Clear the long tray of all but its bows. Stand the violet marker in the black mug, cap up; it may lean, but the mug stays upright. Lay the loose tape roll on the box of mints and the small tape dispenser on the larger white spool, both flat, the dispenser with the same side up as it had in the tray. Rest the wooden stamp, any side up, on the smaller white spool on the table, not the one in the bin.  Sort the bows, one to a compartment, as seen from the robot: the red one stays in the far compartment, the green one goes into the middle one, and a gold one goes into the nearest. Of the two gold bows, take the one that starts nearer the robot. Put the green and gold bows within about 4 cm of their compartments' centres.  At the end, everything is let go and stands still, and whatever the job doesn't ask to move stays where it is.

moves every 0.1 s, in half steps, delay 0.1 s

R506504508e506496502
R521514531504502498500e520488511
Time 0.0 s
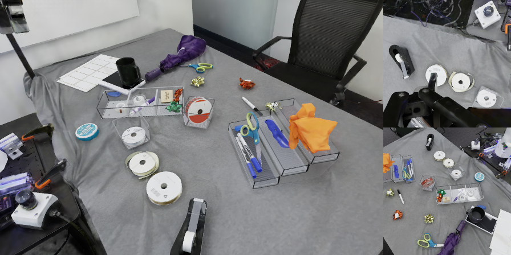C542 R418539357503596471425521562088e302480342

R544530566508506496500e543476524
R568552611514512495500e573462541
R589576651520518497500e604452560
R604600682524524499500e633446577
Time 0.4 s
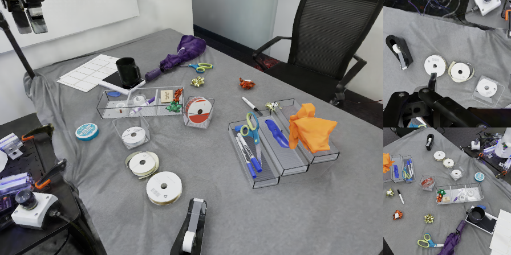C542 R424543366505597476427520565088e307477345

R611624704526530501500e659450594
R612644718530538503500e678460608
R584608659520530503500e637476585
R580622661522536505500e645490591
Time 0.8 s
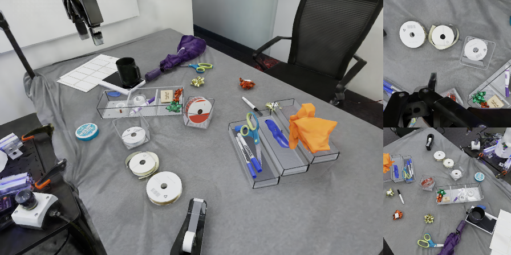C542 R437561395505599489436511576088e325471355

R576638669526544505500e649504597
R571666691530554507500e662520610
R561692690528560509500e672538620
R545646634518544509500e631536591
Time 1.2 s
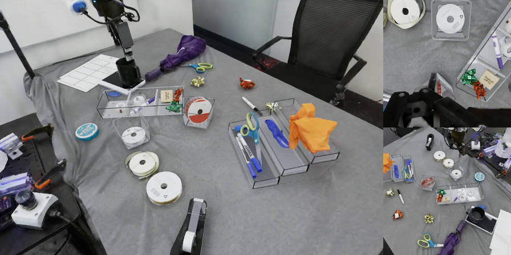C542 R446582420503600502453499588088e344471368

R540650616518546511500e625548587
R534644605518550511500e613556582
R526646605518554509500e607562582
R517646593514550508500e597566578
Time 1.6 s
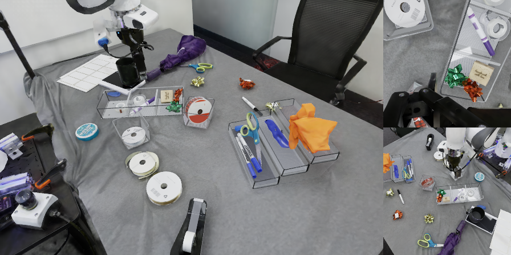C542 R450605437500599511475489596088e362477381

R509626574510542508500e580560565
R510588552508532506500e556546546
R513546532506520504500e533528527
R513514520504512502500
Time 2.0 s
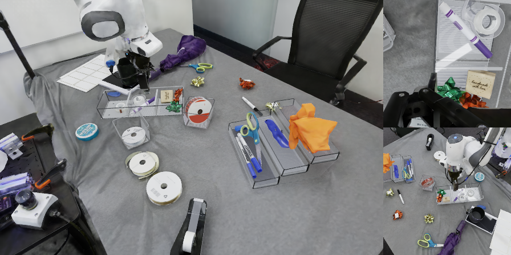C542 R449624446499599516494484599088e373484390

R511496514504508500500
R510492512
R506494510
R504494508
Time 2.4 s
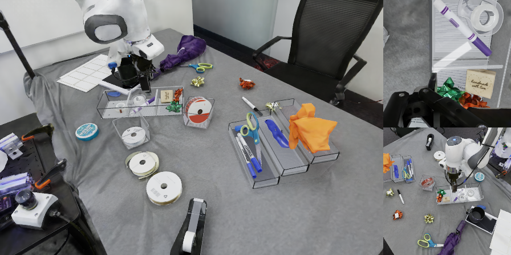C542 R451625448499599517497483599088e375486391

R502496506
R502498504
hold
hold
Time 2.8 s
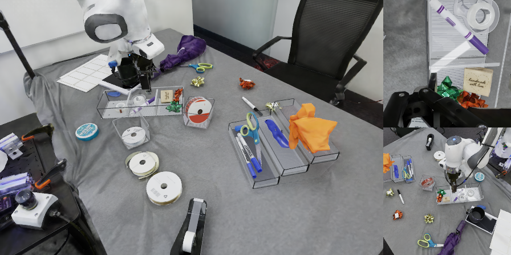C542 R451625448499598518499482598088e375486391

hold
hold
R498496512506500500468
R495492526514502501468
R511500530526500499472
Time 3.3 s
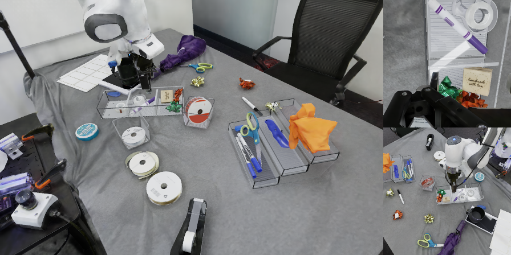C542 R451625449499598519500481598079e375486391

R527508525534498499482
R546520514538496499493
R558530506540496499500
R562536510536494497500
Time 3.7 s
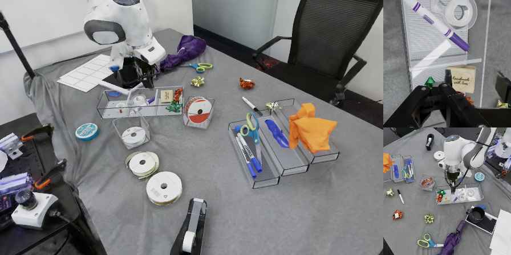C542 R453625454499594534502466594056e378487389

R559540518534494497500
R547542522524496497500
R535542525516496497500
R525542523510496496500
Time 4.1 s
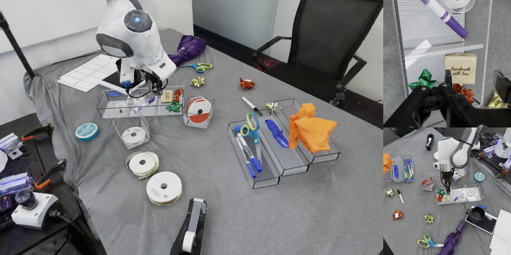C542 R460630454499588548502452588056e388493385

R517538523506496496500
R513528516504496496500
R512524512504496496500
R510520508504496496500
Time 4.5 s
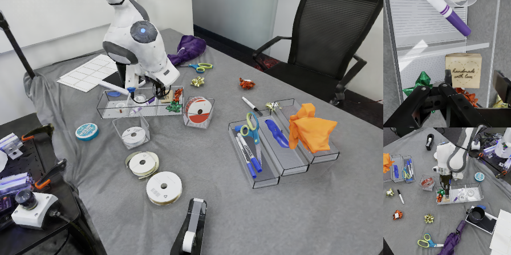C542 R461636457499587549502451587056e392498385

R510520508504496496500
R508514506
R508512504
R508512504
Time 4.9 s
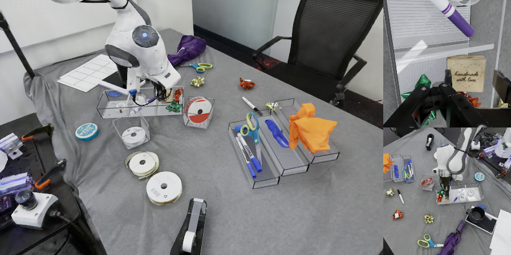C542 R462639458498587550502450587056e394500386

R506510502
R502510498
R502506498
R502502498
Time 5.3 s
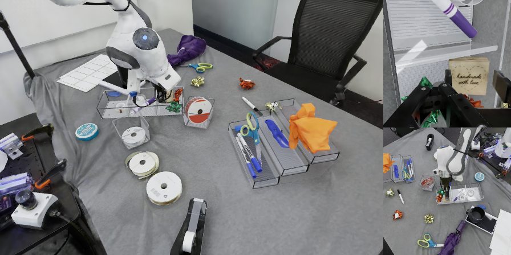C542 R461641458498587550502450587056e395501386

R504500498
R504498498
R504498498
R504498498
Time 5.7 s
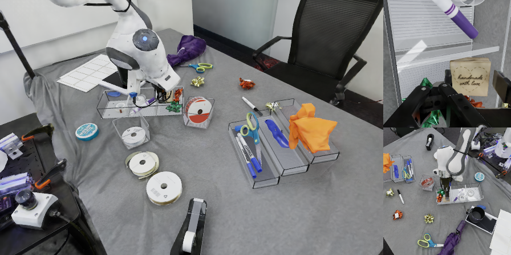C542 R461641458499587550501450587056e395502386

hold
hold
hold
hold
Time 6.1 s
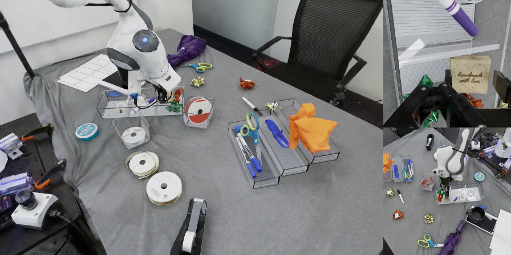C542 R462641458499586551500449586056e396502385

hold
hold
hold
hold
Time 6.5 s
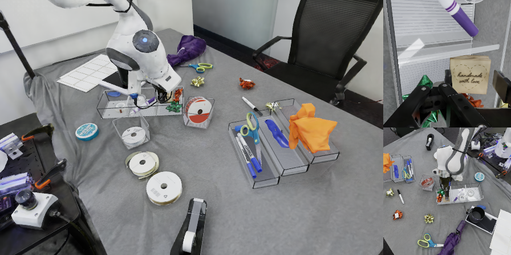C542 R462641458499586551499449586056e396502384

hold
R500502502
R500504504
R500506506
R500510506
R502510506
R504510508
R504510508
R506510508
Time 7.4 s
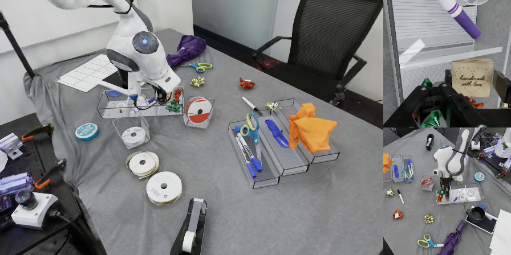C542 R461642458499586551500449586056e396503385

R506508508
R508508508
R506506508
R506504508
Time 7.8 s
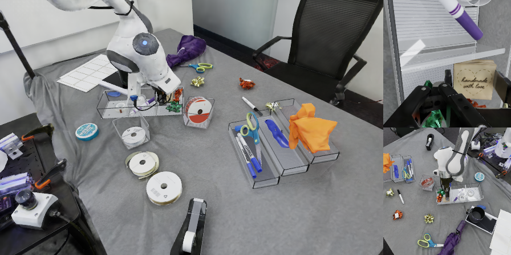C542 R461643458499586551500449586056e397503385

R506504508
R506502506
R506502506
R506502506
R504502506
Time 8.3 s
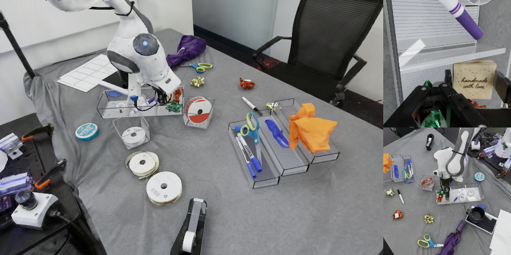C542 R462643458499586551500449586056e397504385

R502502504
hold
hold
hold
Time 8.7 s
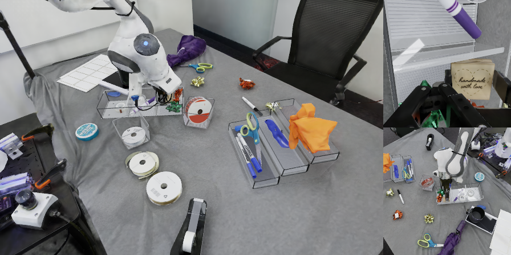C542 R462644459499586551500449586056e397504385

R500500496
R500500496
hold
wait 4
R498498500500500500482
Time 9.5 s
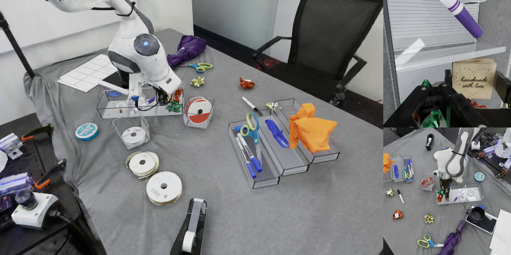C542 R462644459499586551500449586056e398504385

R498500500500500500482
R500500500500500500485
R498500498500500500487
R498500498498500500487
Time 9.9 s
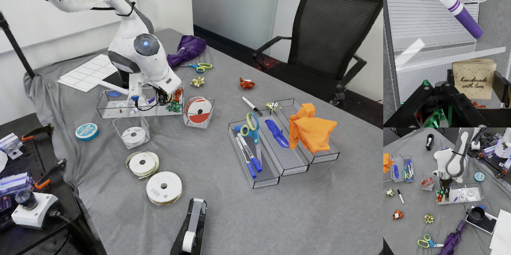C542 R462644459499586551500449586051e397504385

R498500498498500500487
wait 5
R494488496
R490478492
R489450486
R487424480
